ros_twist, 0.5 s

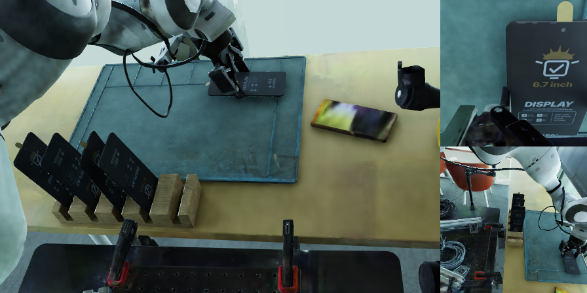R 730 17 19, 0 -30 -95, 100 2 -1, 72. Camera -4 -198 714, 61 25 -75, 17 -97 -19

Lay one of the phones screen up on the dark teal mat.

twist: {linear: {x: 0.002, y: -0.001, z: -0.016}, angular: {x: -0.02, y: 0.00, z: -0.01}}
gripper: {position: 0.032}
